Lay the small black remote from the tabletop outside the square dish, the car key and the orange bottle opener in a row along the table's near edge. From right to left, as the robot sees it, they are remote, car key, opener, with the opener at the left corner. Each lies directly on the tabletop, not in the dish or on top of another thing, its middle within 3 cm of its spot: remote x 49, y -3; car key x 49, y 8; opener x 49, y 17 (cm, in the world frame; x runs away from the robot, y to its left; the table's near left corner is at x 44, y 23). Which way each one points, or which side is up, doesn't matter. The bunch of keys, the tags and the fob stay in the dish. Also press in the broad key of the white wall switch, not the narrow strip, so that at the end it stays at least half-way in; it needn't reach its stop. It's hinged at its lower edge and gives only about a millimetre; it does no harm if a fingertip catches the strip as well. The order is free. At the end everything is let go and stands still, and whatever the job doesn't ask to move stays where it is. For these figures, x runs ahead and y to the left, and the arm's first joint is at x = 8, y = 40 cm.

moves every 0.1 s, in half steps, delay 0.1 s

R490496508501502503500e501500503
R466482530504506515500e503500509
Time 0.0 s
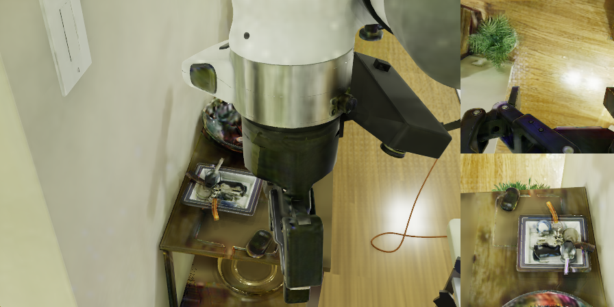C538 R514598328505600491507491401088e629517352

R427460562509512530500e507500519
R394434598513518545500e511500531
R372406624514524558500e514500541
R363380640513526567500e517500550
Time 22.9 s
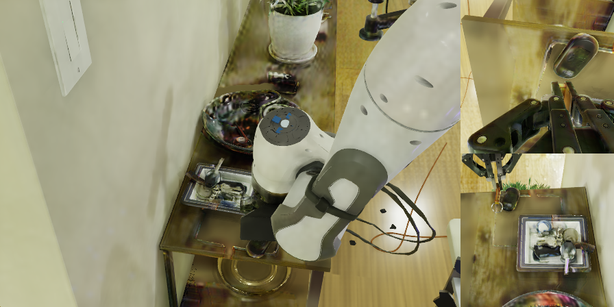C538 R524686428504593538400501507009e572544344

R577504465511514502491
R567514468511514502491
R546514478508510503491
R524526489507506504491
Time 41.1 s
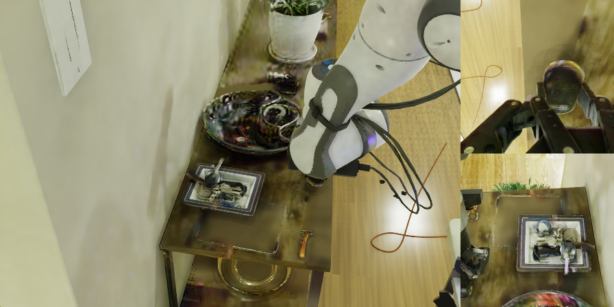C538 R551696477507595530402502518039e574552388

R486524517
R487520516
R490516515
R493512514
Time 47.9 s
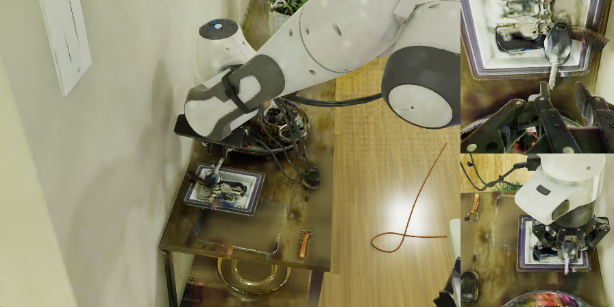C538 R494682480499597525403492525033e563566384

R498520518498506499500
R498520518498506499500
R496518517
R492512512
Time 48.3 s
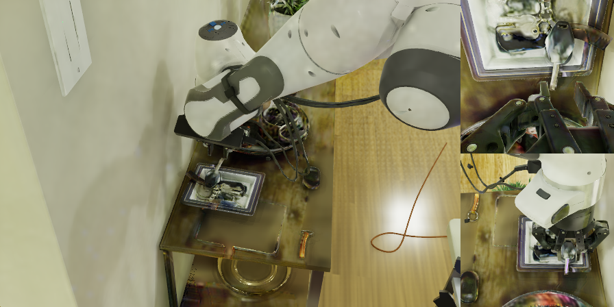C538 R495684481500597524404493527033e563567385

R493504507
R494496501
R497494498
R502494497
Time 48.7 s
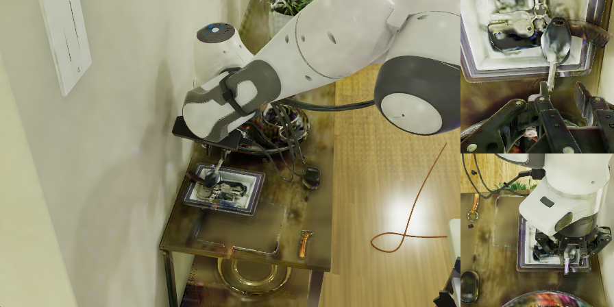C538 R493685482499597524404493528033e563570386

R505496496
R507496497
R507496497
R507496497
R507496497
R507496497
R507496497
R505496496
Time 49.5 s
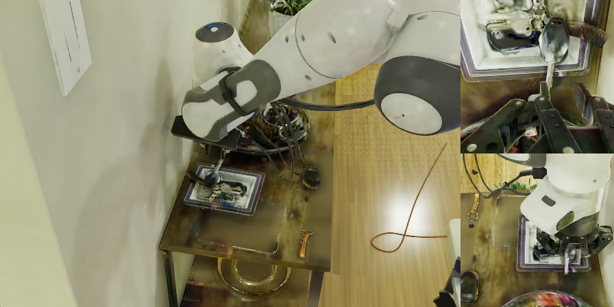C538 R493685482499597524404493527033e563569386

R505496496
R503496495
R502498497
hold
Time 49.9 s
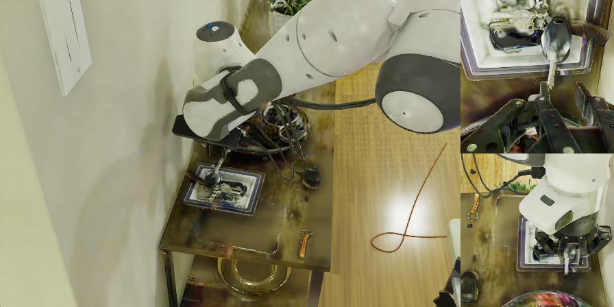C538 R494684482500597524404493528033e563569386

hold
R497502498
hold
hold
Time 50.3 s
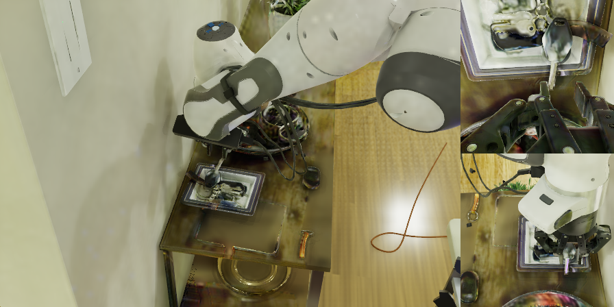C538 R494684482500597524404493528033e563568386

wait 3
R504512505503500499500
R506524506507500497500
R506534509509500497500
R503538509511500498500
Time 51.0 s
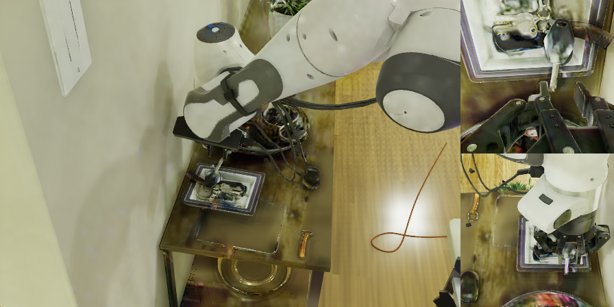C538 R494685481500597524404494528033e563569386

R499534512510500499500
R498530513508500498500
R500526514507500500500
R499520516506500499500
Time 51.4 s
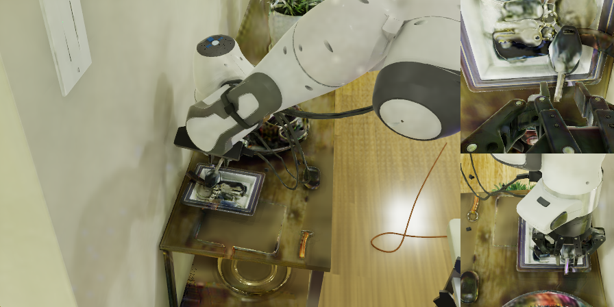C538 R495690481501597526404494528033e562571385

R497522515
R497524515
R494522516
R493518517
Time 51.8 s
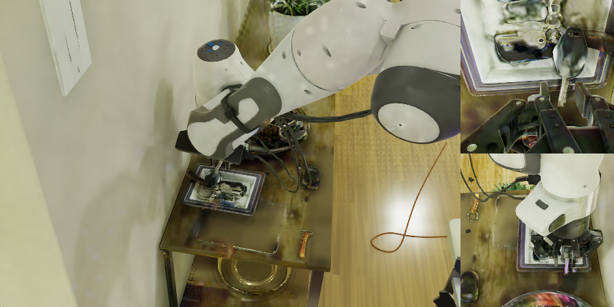C538 R496692481502596526404494528033e561572386

R492514516
R489510517
R489510517
R489510517
R490508515
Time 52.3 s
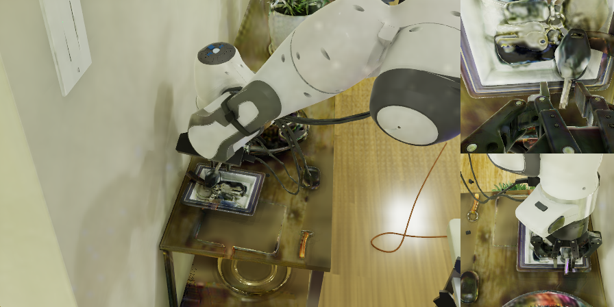C538 R496693481502596527404494528033e561573386

R494508513
R496504509
R497502505
hold
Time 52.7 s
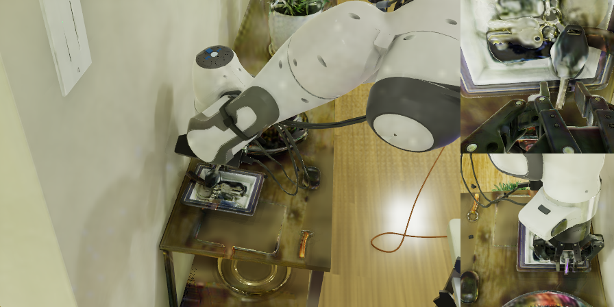C538 R495694483502596529404494527033e561575386

hold
hold
hold
hold
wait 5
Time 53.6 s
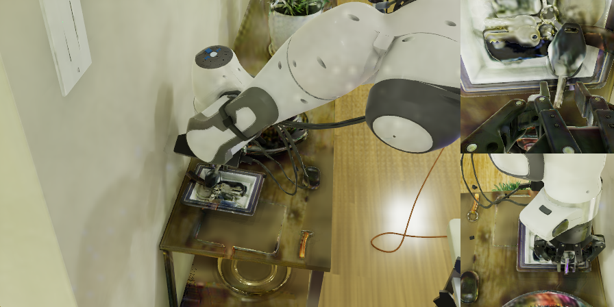C538 R494694483502596529404493528033e560575386

hold
hold
hold
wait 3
R502500497500498500468
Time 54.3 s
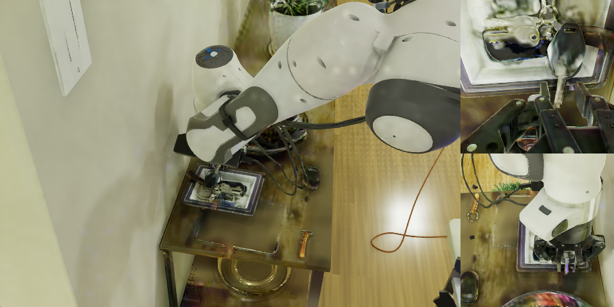C538 R494694483501596529404493528033e560575386

R502500497500498500468
R502500497500498500469
R502500497500498500485
R501498498500498500492
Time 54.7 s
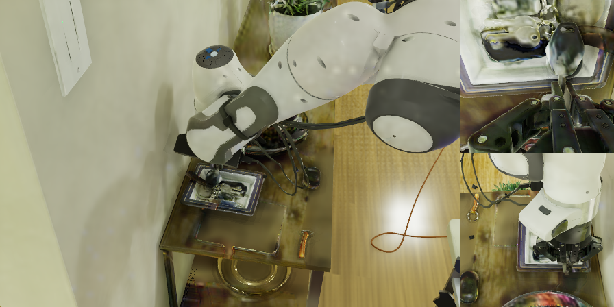C538 R495694483501596529404493528008e560575386

R502498497500498500492
R502498497500500500492
R502498497
R501498498
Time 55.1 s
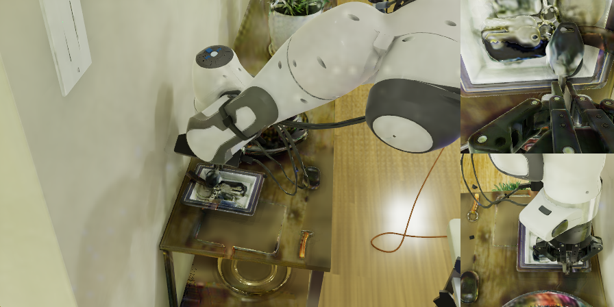C538 R495694483501596529404493528008e560575386

R501498498
hold
R499476497
R501452496
R523440487498496499492
R552434477497494498492
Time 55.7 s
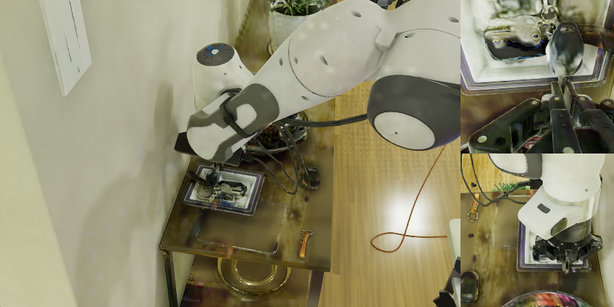C538 R495692483501596528404493528008e561573385

R553450478497494498492
R569466472497494498492
R576482469497492498492
R577492467497490498492
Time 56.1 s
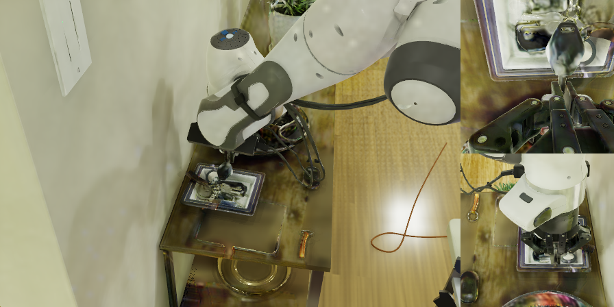C538 R502686479501597526403494525008e564563383

R582496463497490498492
R582494461496490499492
R576490462496490499492
R576486462494490501492
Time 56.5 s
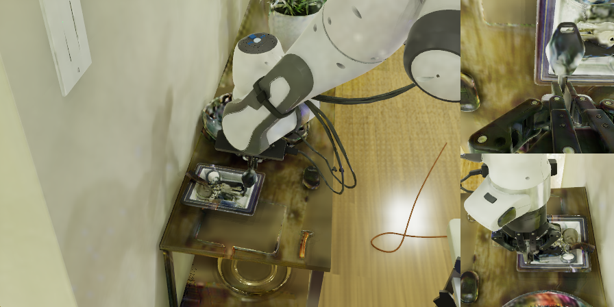C538 R516687474502597523402497521008e568555382

R576486462494490501492
R571486466496490502492
R573486467495490504492
R574486468495490504492
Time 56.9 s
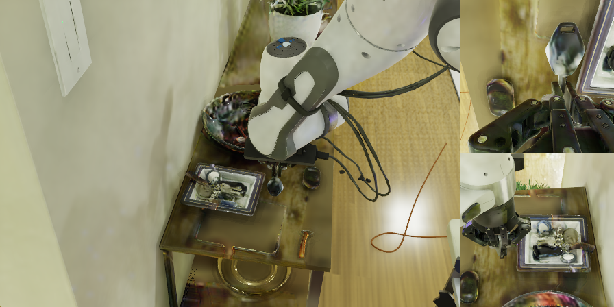C538 R528687467503598520401500515008e573548381

R571486473495492504492
R571490473495492504492
R566496477495490504492
R550496483495492504492
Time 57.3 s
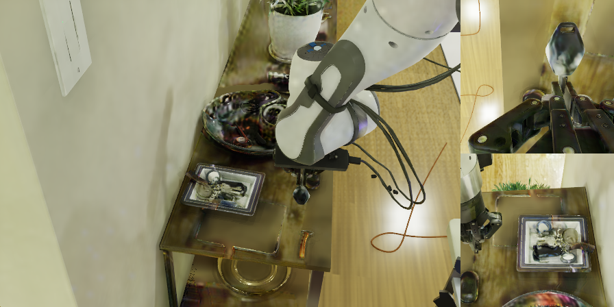C538 R541688461503598517401501511008e579542381

R528512494497496505492
R507520504
R494524513
R487526520
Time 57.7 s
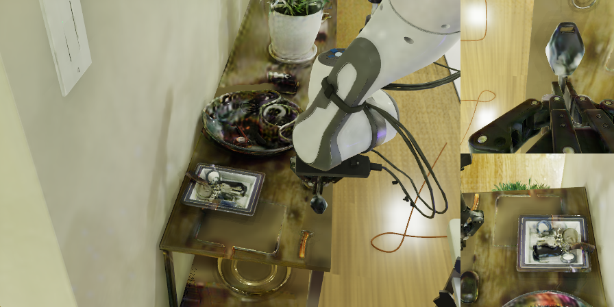C538 R548690457502599514400501508008e582540383

R483528525
R483530529
R482530531
R481526533
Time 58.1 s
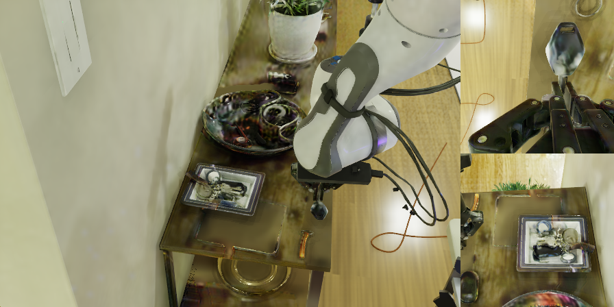C538 R549693455502599514400501508008e582541384

R477524535
R476524537
R473524537
R474520538
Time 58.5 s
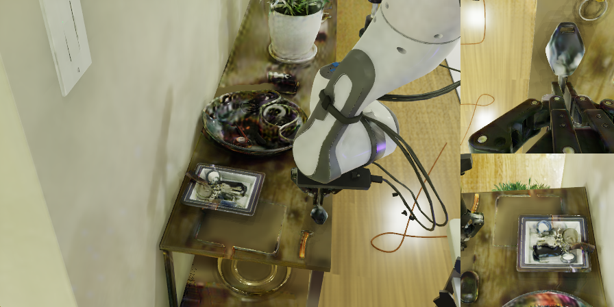C538 R549696455502599514400501508008e580543385

R476516537
R477512538
R477508535
R477508535
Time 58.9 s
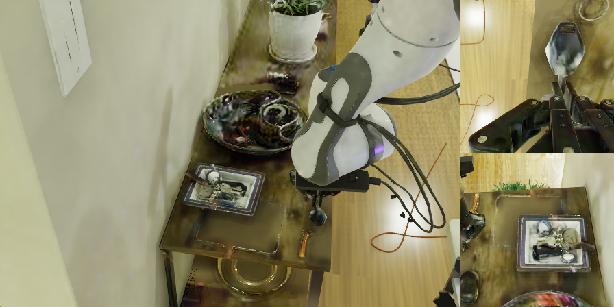C538 R548697455502599514400501508008e580544386

R477508535
R481508533
R486508524
R491504513
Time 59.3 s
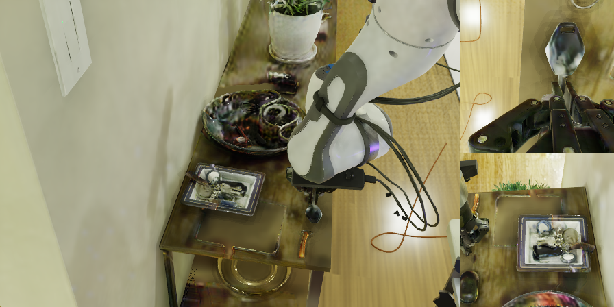C538 R546698458501599515400500508008e579546387

R495502504
R498498496
R501494496
R503494495
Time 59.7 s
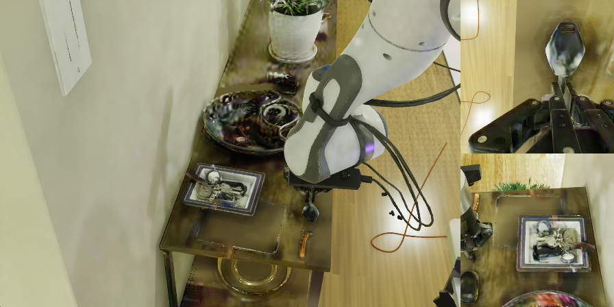C538 R545699460501599515400500508008e578547388

R503494495
R503494495
R503494495
R503494495
R503494495
R503494495
R503494495
R503494495
R502496497
R502498497
hold
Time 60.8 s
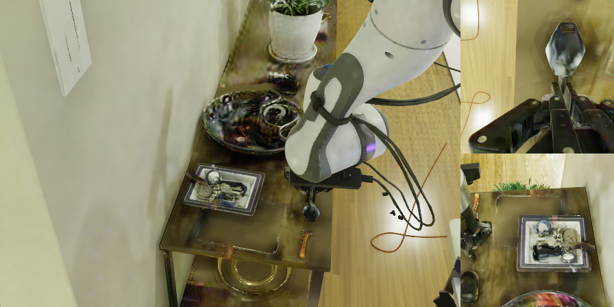C538 R545698460501599515400499508008e579546388

hold
hold
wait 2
R499500502501498498514
R499500502501498498512
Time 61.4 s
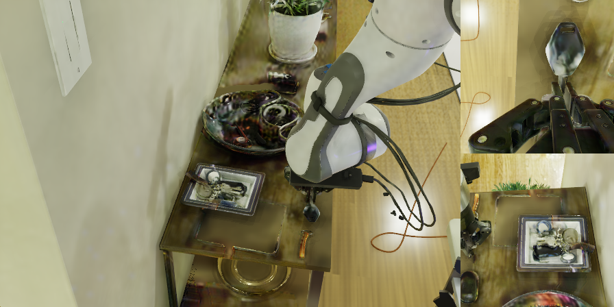C538 R546698459501599515400499508008e579546388

R501500503501500498512
hold
R502502504
R502504501
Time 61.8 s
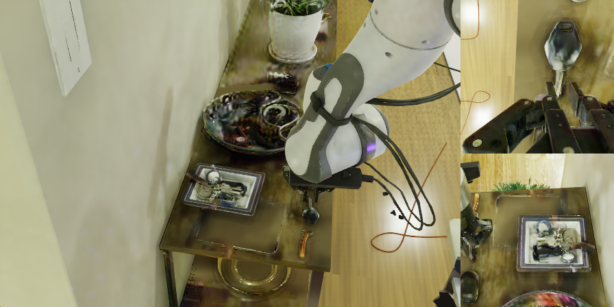C538 R545698459501599516400500508020e578546387

hold
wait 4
R500474493
R497444486
R493406457507502500540
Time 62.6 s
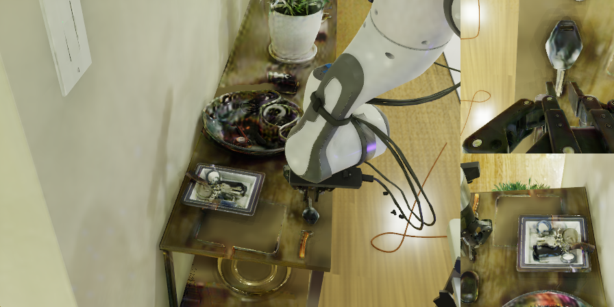C538 R546697460501599516400500508020e578545385

R487374429514502500540
R487370397520504499540
R493402399516504501540
R495422396516504501533
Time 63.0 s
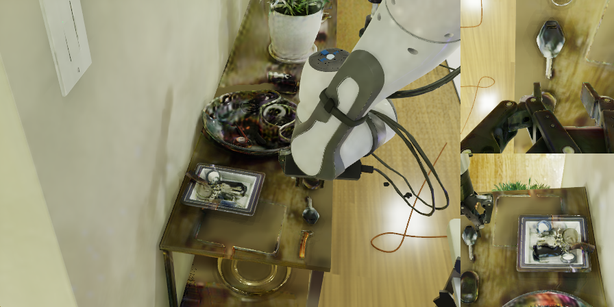C538 R543682454503597525401501510053e580538372

R503446423514502500521
R503448437517502499509
R497446440519502501500
R496460456513502502500
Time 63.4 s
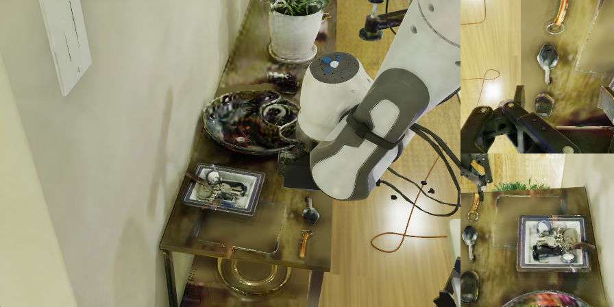C538 R542673441505594533401501513080e584532355

R496476473508500503500
R502490494
R506494509
R504494512
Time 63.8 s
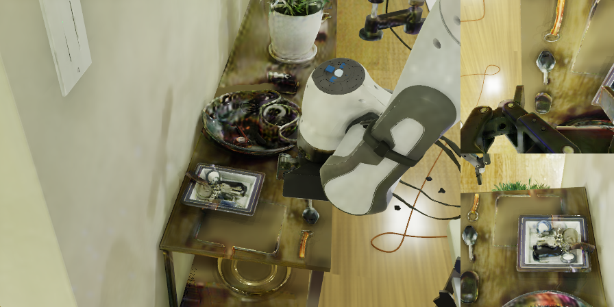C538 R541670435505593537401500514080e587531347

R499494509
R497496505
R496498502
hold
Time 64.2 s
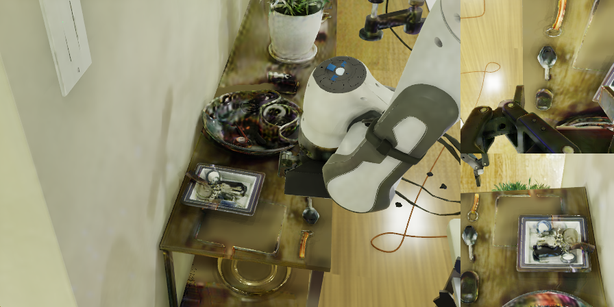C538 R542669437505592538401500513080e587531347

hold
hold
R498502496
R498502496
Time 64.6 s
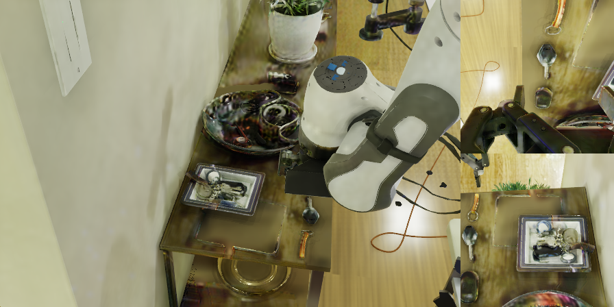C538 R542669437505592538401499513080e587530348

R496502495
R498502496
hold
hold
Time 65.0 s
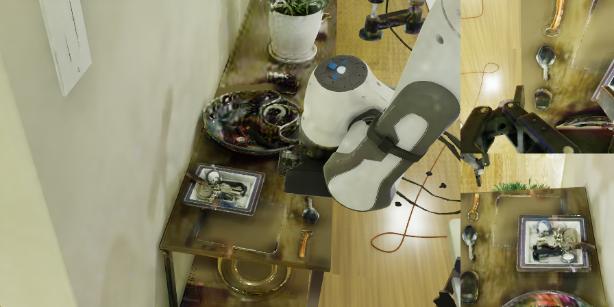C538 R541669437504593537401499513080e587530348

hold
hold
hold
hold
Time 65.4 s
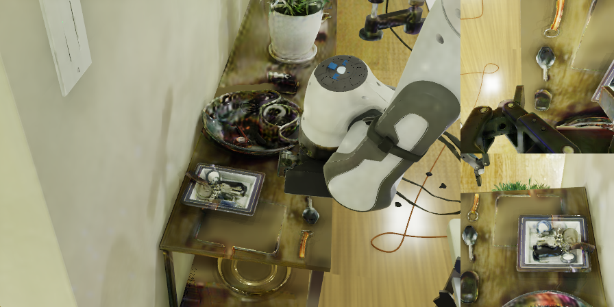C538 R541669437504593537401499513080e587530348

hold
hold
hold
hold
